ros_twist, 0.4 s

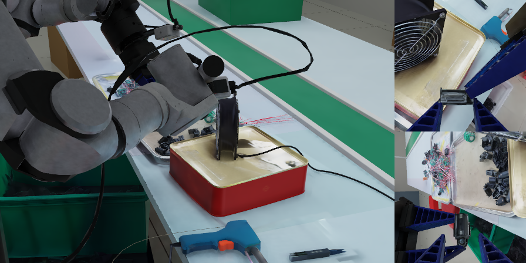R 384 2 180, 26 87 -42, 4 -45 -89, 37. L 383 28 175, 33 -71 -63, -77 -59 26, 33. Camera 61 -1053 603, 31 86 -41, 94 -34 0

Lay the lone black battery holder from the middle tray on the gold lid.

right_twist: {linear: {x: 0.006, y: 0.020, z: -0.011}, angular: {x: 0.00, y: 0.00, z: 0.00}}
right_gripper: {position: 0.036}
left_twist: {linear: {x: 0.000, y: 0.000, z: 0.000}, angular: {x: 0.00, y: 0.00, z: 0.00}}
left_gripper: {position: 0.000}
